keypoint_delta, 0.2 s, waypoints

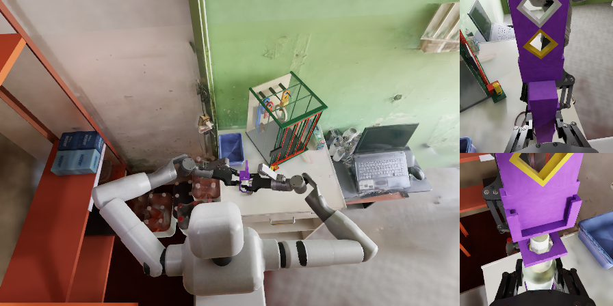R 60 1074 495, -87 41 26, 28 -2 96, 40. L 31 1040 496, 91 42 -2, -2 1 -100, 30. Camera 1241, -1 85 52, 100 1 0

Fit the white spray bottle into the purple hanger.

R500500500493500476507499525 L500500500501499529500500470
